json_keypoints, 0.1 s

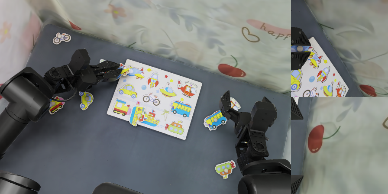R 487 -234 137, 81 12 -57, 14 -99 -1, 108. L 460 197 63, 58 -52 -62, -66 -75 1, 13. Camera 173 -3 1015, 23 7 -97, 31 -95 0
{"right": {"points": [389.7, -248.2, 205.1, 478.5, -170.7, 137.3, 496.1, -297.3, 136.1]}, "left": {"points": [390.2, 259.6, 137.6, 449.2, 184.7, 62.9, 470.8, 209.0, 62.7]}}

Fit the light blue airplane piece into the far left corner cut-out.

{"left": {"points": [424.7, 260.3, 136.5, 464.5, 175.0, 61.4, 481.6, 185.3, 61.5]}}
